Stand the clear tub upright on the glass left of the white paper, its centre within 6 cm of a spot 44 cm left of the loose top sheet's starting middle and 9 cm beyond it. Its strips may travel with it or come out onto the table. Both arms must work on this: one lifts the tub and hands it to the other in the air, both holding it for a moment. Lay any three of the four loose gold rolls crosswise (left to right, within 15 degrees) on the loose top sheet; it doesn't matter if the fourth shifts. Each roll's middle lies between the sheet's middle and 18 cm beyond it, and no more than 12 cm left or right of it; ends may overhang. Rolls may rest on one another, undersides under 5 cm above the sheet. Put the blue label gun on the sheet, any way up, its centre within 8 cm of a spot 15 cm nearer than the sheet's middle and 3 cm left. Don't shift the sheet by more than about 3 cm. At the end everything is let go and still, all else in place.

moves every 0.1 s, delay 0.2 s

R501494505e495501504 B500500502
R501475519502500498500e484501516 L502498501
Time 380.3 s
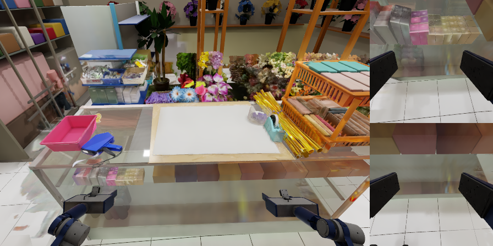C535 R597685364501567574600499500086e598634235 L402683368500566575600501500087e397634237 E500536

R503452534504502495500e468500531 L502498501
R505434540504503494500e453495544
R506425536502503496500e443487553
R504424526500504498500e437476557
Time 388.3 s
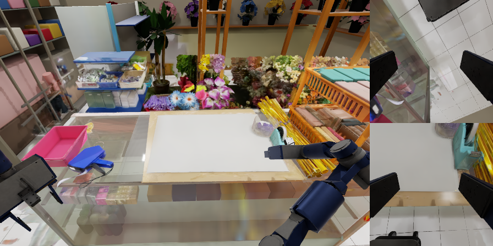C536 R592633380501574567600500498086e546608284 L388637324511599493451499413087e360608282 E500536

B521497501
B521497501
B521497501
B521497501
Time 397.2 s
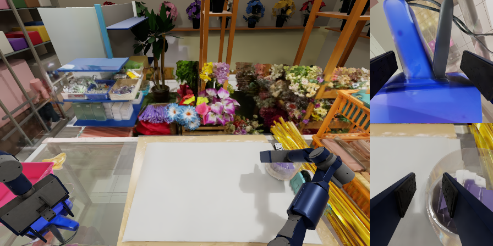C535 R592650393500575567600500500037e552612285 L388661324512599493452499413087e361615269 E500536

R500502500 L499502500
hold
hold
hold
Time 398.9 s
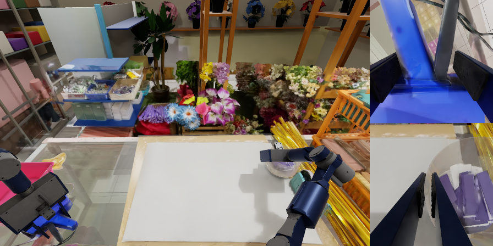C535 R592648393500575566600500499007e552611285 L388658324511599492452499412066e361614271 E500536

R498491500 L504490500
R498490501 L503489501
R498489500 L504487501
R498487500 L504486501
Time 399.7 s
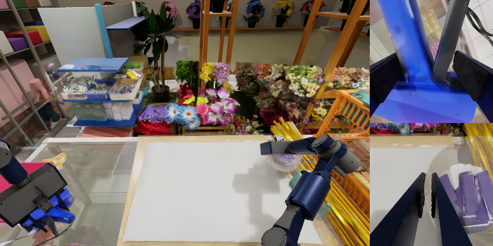C535 R590638393500575566600500499007e550607288 L392647324511599492452499412065e362612277 E500536

R498490500 L503489501
R498489500 L504488500
R498487500 L504486500
R497487500 L505486501
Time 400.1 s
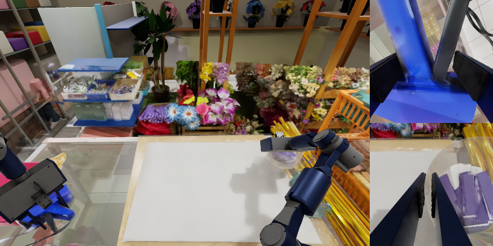C535 R589634393500575566600500499007e549605289 L393642324511599493452499412065e363610280 E500536

R497488501 L505486501
R498488501 L504487500
R498490500 L503490500e494491505
R499495500 L502495501e493493501
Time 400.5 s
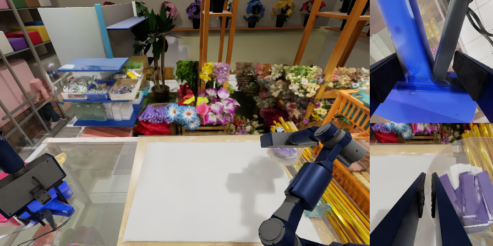C535 R588629393500575566600500499007e548602291 L395637324511599492452499412065e364608284 E500536

hold
hold
hold
L501500501500499499490e501501500
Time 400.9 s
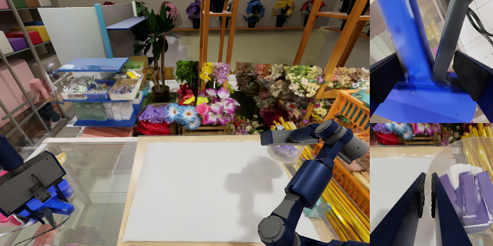C535 R588627393500575566600500499007e548601291 L396635324512599492452499412065e363606285 E500536

L506502503499497499490e503501502
L513503506498495498490e507502505
L519504509498492497490e511503508
L524506512497489497490e515503510
L531506514496488497490e519503513
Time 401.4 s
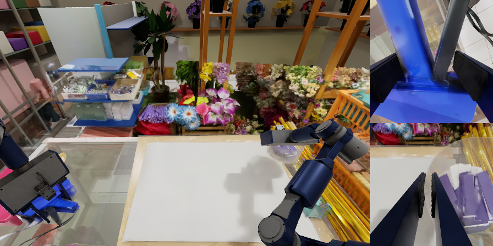C535 R588627393500575566600500499007e548601291 L400636326514599491457498410065e365606287 E500536

L537506516495486496490e522502516
L542506517494485496490e526502517
L546506517494484498490e529500518
L550505517494483499490e532498519
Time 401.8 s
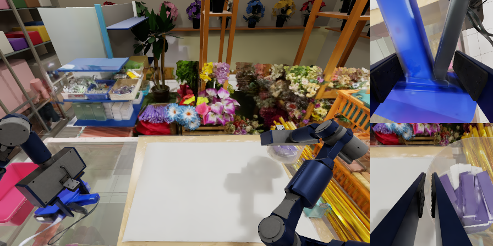C535 R588627393500575566600500499007e548601291 L413638332520597488476493403065e373608293 E500536

L552505517493483499490e534497519
L555503516493482500490e536494519
L559501514494482502490e538491519
L560500513494482503490e540489518
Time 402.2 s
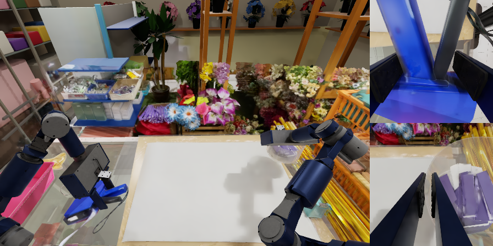C535 R588627393500575566600500499007e548601291 L435641339525596484503483401065e387607300 E500536

L560499511495482504490e541487517
L559498509497482505490e542485515
L558496508498483506490e542483513
L556495506499483506490e542480511
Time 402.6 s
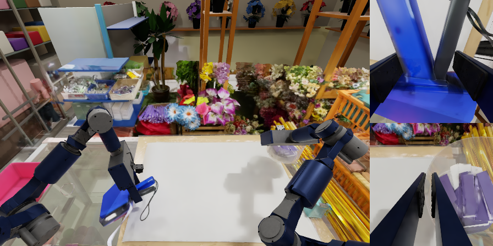C535 R588627393500575566600500499007e548601291 L463642344523596484535476409065e406601308 E500536

L553493505501483506490e540479508
L550492504502484506490e539478506
L547491504503484506490e537478504
L543491503505484505490e535478501
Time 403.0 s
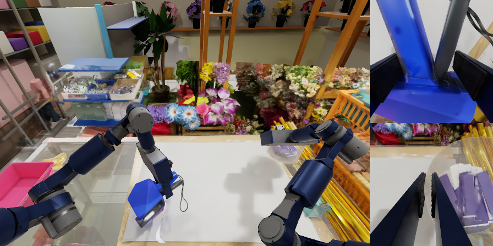C535 R588627393500575566600500499007e548601291 L482640346518598489557480420065e421594312 E500536

L538491503506486504490e531480499
L534490503506487504490e530480498
L530490502506488503490e527481497
L525491502505490502490e522483496
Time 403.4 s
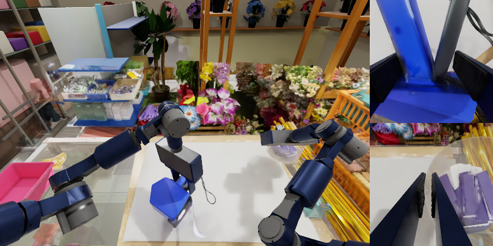C535 R588627393500575566600500499007e548601291 L499637348511599499576491435065e435585312 E500536

L521491502505492502490e520485496
L517492502505494501490e515488496
L512495501503495500490e510492497
L507497500502497500490e507495498
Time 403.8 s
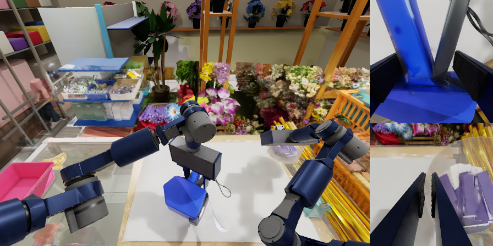C535 R588627393500575566600500499007e548601291 L509633349507599509584499446065e444579311 E500536

L503498500e503498499
hold
hold
hold
